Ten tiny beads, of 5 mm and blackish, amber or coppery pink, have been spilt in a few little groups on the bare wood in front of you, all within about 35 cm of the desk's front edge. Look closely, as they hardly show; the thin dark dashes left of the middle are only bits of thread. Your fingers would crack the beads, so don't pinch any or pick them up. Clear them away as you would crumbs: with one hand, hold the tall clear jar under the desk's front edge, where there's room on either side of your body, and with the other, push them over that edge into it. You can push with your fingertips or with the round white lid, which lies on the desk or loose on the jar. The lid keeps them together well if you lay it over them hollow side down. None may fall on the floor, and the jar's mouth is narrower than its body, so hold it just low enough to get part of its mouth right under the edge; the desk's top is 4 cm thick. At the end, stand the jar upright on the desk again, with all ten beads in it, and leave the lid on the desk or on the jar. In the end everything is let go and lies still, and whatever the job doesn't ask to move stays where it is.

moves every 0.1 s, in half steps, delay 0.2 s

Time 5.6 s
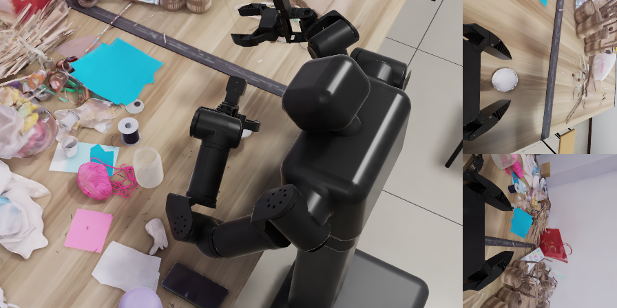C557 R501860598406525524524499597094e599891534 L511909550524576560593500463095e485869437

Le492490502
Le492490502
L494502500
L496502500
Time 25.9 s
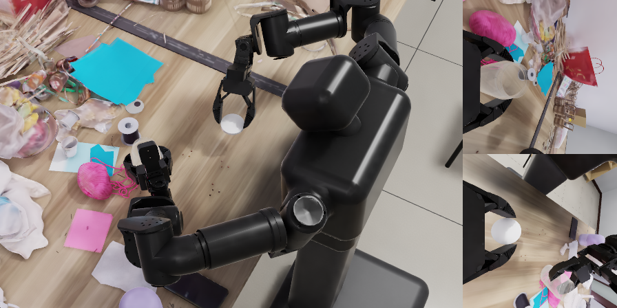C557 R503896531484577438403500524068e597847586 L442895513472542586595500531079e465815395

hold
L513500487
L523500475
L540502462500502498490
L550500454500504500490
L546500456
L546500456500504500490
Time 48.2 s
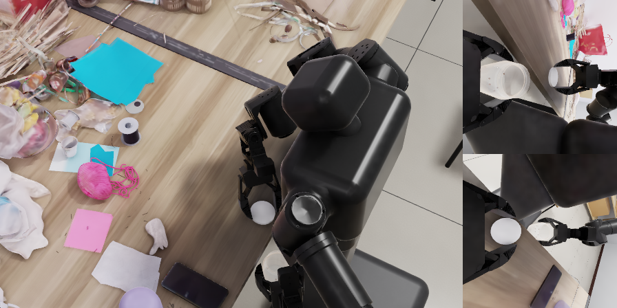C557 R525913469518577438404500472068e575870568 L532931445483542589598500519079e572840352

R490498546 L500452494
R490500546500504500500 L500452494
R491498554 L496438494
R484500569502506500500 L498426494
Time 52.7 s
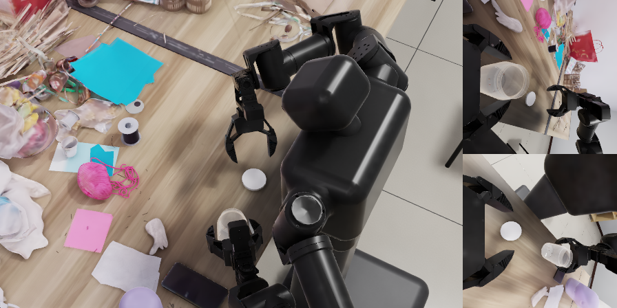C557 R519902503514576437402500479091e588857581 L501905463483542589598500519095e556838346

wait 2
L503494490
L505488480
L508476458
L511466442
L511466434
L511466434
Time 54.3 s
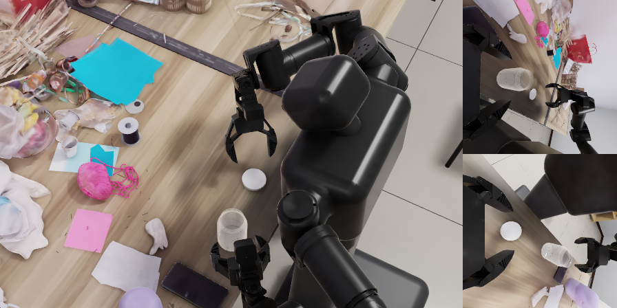C557 R519902503514576437402500479091e588857581 L505894445483542589598500518095e569819348

hold
hold
hold
hold
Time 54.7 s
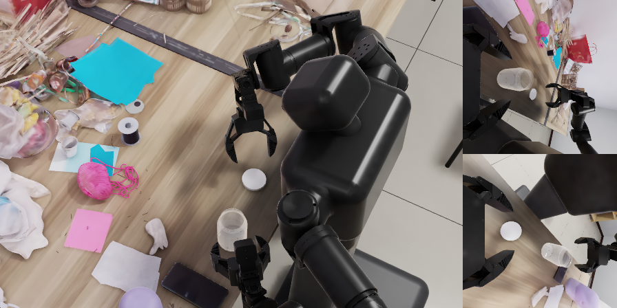C557 R519902503514576437402500479091e588857581 L505894445483542589598500519095e569819348

hold
hold
hold
hold
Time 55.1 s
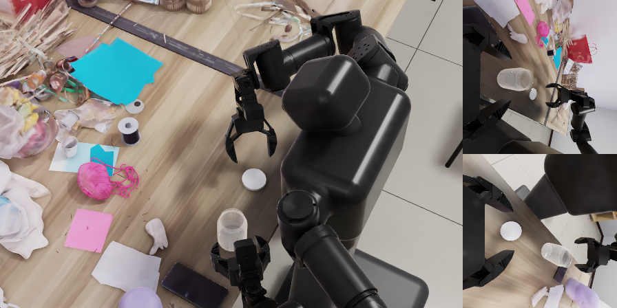C557 R519902503514576437402500479091e588857581 L505894445483542589598500519095e569819348

hold
hold
hold
hold
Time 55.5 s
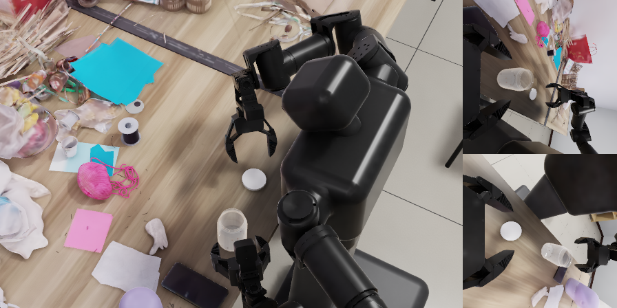C557 R519902503514576437402500479091e588857581 L505894445483542589598500519095e569819348

done
